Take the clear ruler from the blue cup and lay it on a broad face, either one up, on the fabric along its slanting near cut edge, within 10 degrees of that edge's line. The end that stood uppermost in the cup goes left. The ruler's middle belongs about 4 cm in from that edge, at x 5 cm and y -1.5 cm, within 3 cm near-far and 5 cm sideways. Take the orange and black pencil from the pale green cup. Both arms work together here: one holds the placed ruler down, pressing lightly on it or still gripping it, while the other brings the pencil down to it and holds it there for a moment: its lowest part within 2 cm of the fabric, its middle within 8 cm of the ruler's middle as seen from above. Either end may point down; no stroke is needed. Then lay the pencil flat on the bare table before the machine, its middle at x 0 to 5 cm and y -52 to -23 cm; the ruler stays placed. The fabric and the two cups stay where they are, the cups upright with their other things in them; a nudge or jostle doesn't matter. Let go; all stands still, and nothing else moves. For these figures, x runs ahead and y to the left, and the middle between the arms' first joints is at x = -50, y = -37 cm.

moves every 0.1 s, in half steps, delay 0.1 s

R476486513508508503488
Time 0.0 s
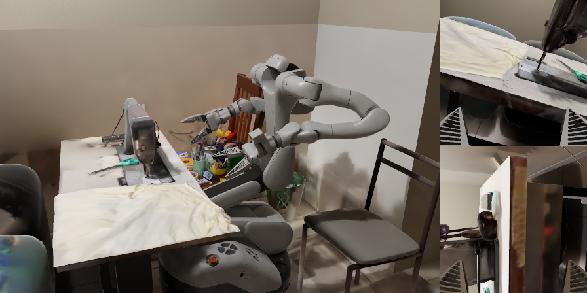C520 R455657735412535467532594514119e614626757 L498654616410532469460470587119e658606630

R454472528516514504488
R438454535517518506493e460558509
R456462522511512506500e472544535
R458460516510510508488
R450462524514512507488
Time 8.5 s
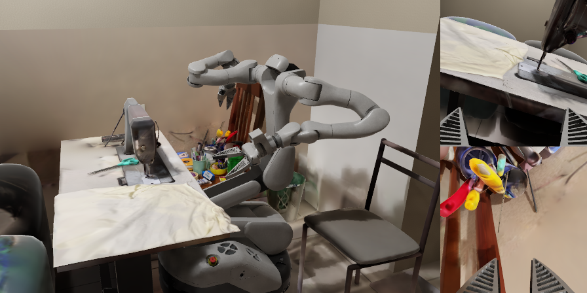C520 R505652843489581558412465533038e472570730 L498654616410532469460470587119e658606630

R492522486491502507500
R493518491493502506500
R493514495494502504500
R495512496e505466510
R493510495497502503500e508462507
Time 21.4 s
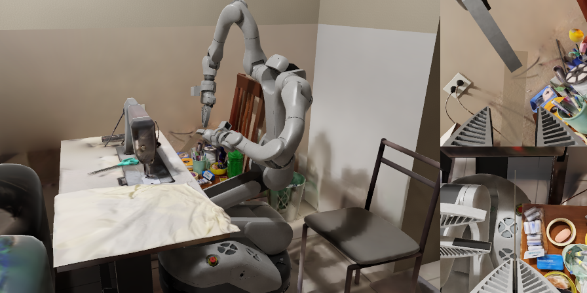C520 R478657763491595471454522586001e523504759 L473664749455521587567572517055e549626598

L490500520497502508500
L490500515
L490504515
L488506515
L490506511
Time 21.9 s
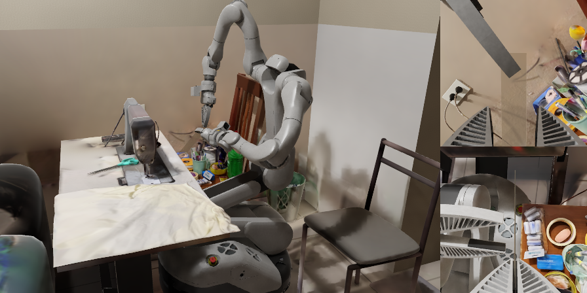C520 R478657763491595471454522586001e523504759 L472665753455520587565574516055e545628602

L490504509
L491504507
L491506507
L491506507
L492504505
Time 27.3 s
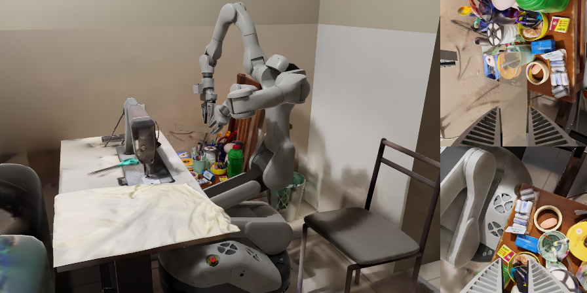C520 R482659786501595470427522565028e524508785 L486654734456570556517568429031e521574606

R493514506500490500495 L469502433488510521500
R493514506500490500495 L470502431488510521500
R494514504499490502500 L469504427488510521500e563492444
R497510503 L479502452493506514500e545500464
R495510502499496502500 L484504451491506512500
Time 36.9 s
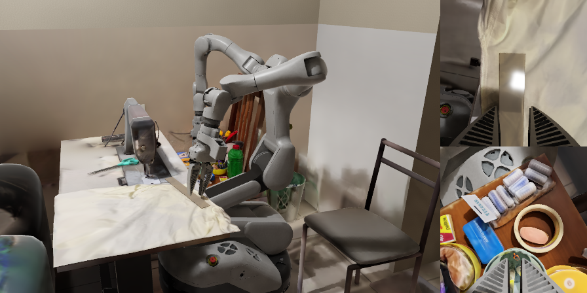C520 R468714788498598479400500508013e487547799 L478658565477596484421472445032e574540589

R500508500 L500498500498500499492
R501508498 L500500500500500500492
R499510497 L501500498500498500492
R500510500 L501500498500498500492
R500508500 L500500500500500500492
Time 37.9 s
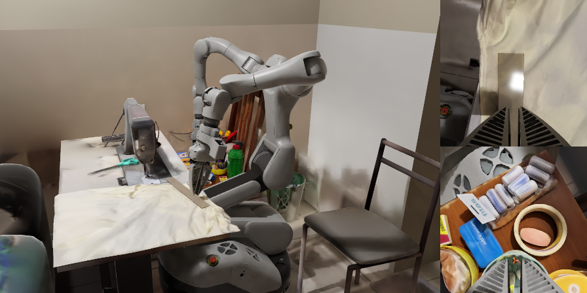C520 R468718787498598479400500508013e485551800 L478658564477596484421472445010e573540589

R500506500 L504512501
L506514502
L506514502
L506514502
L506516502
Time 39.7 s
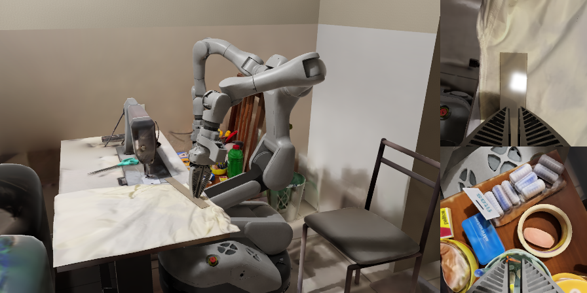C520 R469719788500598479400500499010e485552799 L478660564477596483422472445010e572541589

R501508496500498500495
R501504503500500500495
R501500503500500500495
R501500503500500500495
R501500503500498500495
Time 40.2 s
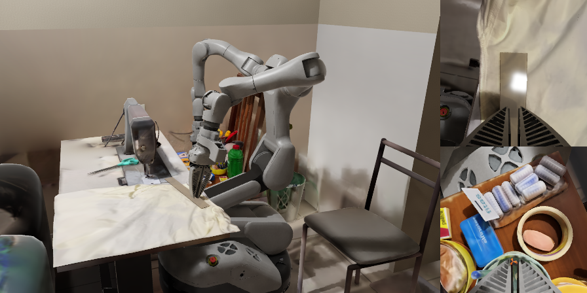C520 R469720787500598479400500498005e484552799 L478661564477596483421472445010e572541589

R502480501500498500507
R503460499
R500428487
R496404482e520416458
R491384479e529400445
R491374479
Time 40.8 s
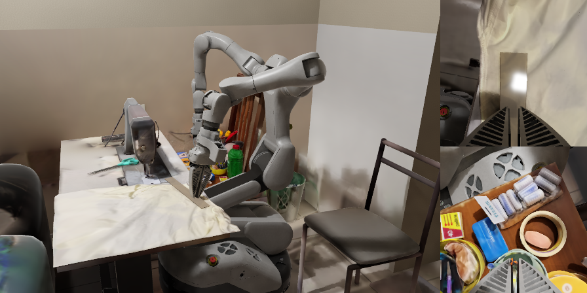C520 R470703786501598479400501498005e488540794 L478661564477596483421472445010e572541589

R491418484
R489466490
R499492497
R501496498
R501496498
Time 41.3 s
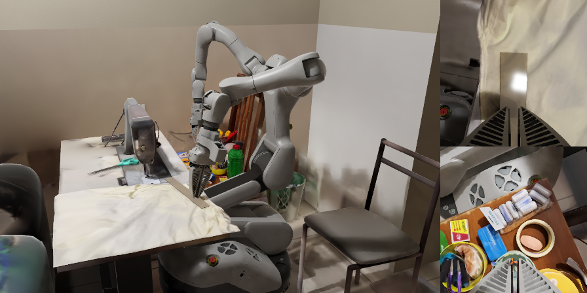C520 R469694785500598479400500498005e492530789 L478661564477596484421472445010e572541589

R501496498
hold
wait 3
R499470463492502505500
R495442426482504513500
R489426404479504518500
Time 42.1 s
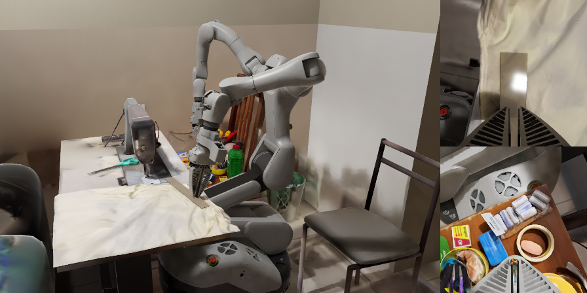C520 R469688778497596474400496499005e496526788 L478661564477596484421472445010e572541589

R487424403479502516500e547450481
R487424403482500515500e542454473
R486426405482500515500
R487428403485498512500
R484428400486496510500
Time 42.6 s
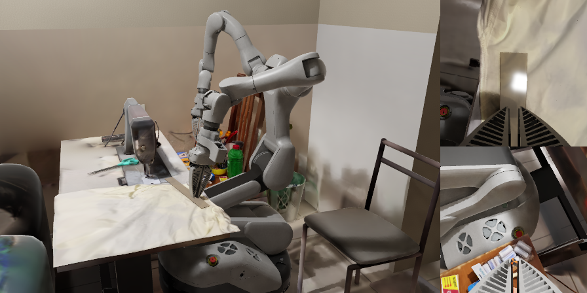C520 R467670754486590458401485502005e507515783 L478661564477596484421472445010e572541589

R487432403489494507500
R487434403492492504500e525466432
R490446417496490500500e516474427
R493458431498488499500
R493464438500490500500
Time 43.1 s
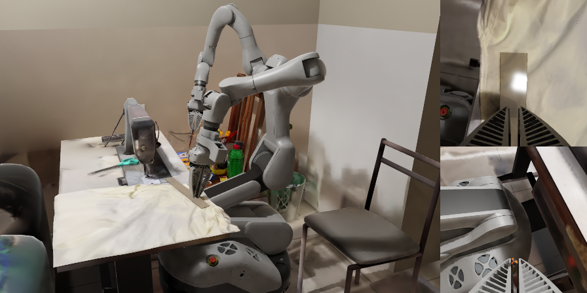C520 R464656731487586451401484497005e513508771 L478661564477596484421472445010e572541589

R493476461500492500500
R493478461501492498500
R489470445501490498500
R489466438501488498500
R490480464503492499500
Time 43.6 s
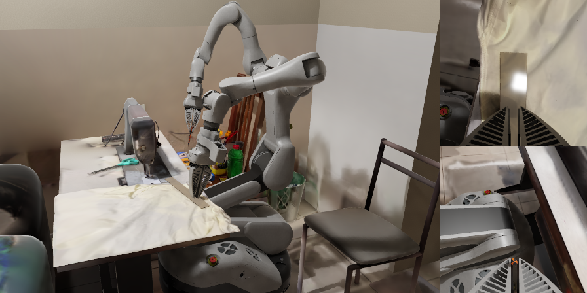C520 R463649719492586450402486490005e516507764 L478661564477596484421472445010e572541589

R490482462501490498500
R490476445499488497500
R488470436499486497500
R490482462501492498500
R491484460498492499500
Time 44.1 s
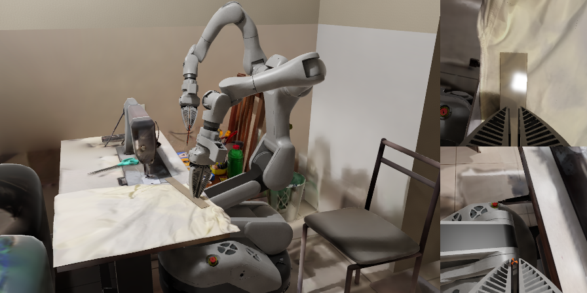C520 R462643705500586448403488481005e515507759 L478661564477596484421472445010e572541589

R495480445496488499500
R493476433497486497500
R494488459499492497500
R496490458496492499500
R498488442492488499500
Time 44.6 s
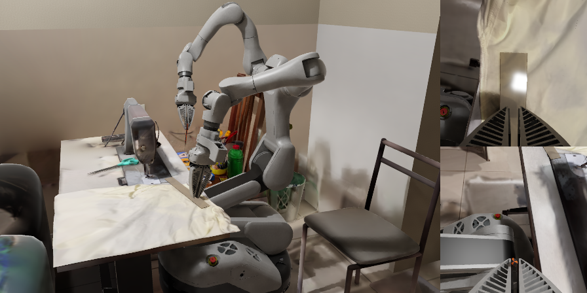C520 R461638694506584446404489473005e513508757 L478661565477596484421472445010e572541589

R499484429490486498500
R500484425487484500500e470518472
R502486426485484501500e469518467
R505492429487484501500
R506496426485486501500
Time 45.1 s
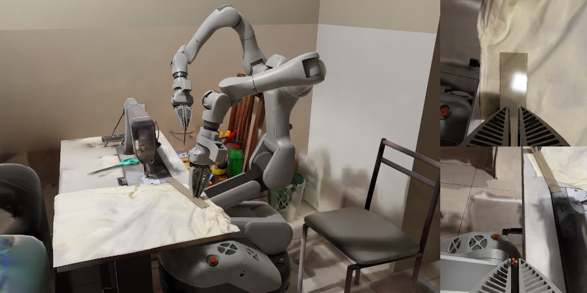C520 R461634675513578438409485462005e506512752 L478661565477596484421472445010e572541589

R505496423482486502500
R504496425482488502500e465528468
R508500426482488504500e466530460
R510508427481486506500
R509508429482486504500
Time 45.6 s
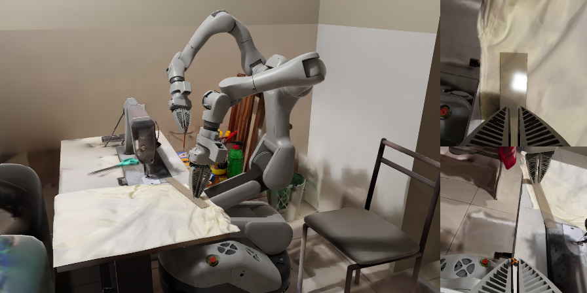C520 R462632656517567428414474455005e498518746 L478661565477596484421472445010e572541589

R512512428482488504500
R513516426479488505500
R516520427479488505500
R516524429481490506500
R516526427481490506500
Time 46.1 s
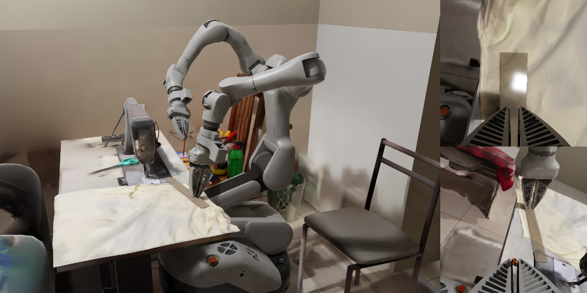C520 R463634638521554419420461454005e489529739 L478661565477596484421472445010e572541589

R516528427481490506500e456566475
R515534431481490506500e456570481
R507532430479494505500
R513534430481492506500
R515528459490494503500
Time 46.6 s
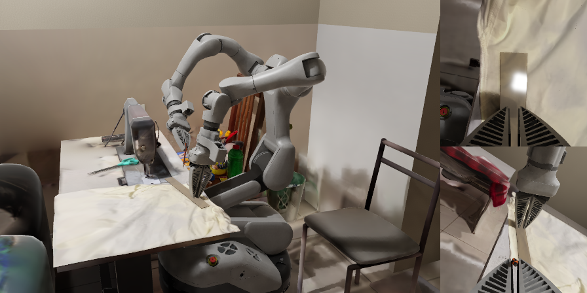C520 R465639622523542412426449456005e481543732 L478661565477596484421472445010e572541589

R513528458489494502500e477554492
R510530444483494506500e473572488
R507534436481496506500
R510530457488498504500
R513526464490496503500
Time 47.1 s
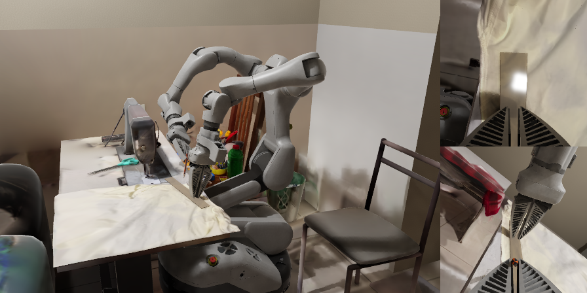C520 R468645608526531408431440460005e476559727 L478661565477596484421472445010e572541589

R511522466490496503500
R507522469490496503500
R507520475492498504500
R506516479495498502500
R506514483496498500500
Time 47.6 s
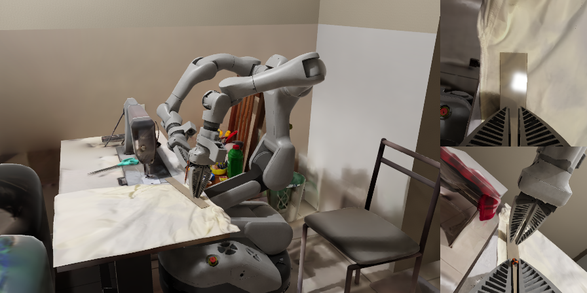C520 R469648601527525407434435463005e475569724 L478661565477596484421472445010e572541589

R504512484
R503510486496500500500
R502508488
R503510491497500501500
R502510490
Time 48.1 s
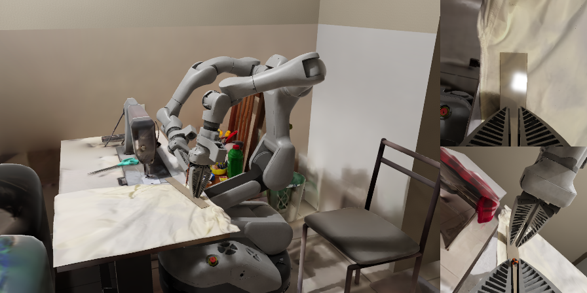C520 R470650598528523407434434465005e475574723 L478661565477596484421472445010e572541589

R502510490497500501500
R500506494
R501506498
R500504500
hold
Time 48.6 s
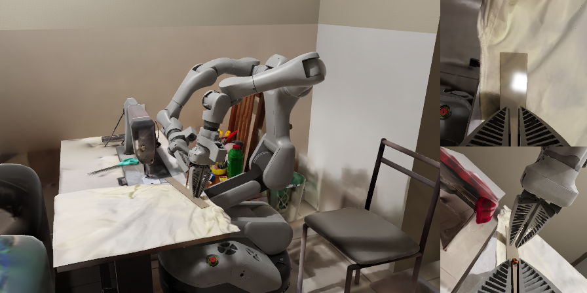C520 R470651597528522406435433465005e475574723 L478661565477596484421472445010e572541589

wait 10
R494490528505498510500 L500488500
R486482555509496522500 L502478501
R486470555509496522500 L499472497
R489466553509496522500e515414512 L498470495
R485470563512494526500e514412525 L498468493
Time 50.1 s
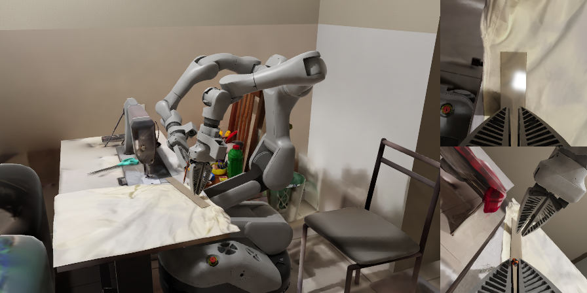C520 R469649609527532409446427458005e478562722 L479657566478596485421473445010e574540589

R469466555508498524500 L498470493
R471466555508498524500 L500462489495500507508
R475474563509496527500 L504454489495500509508
R479476552508496524500e517440528 L502454490495500509506
R474480552508494524500e513446535 L502448488495498509511
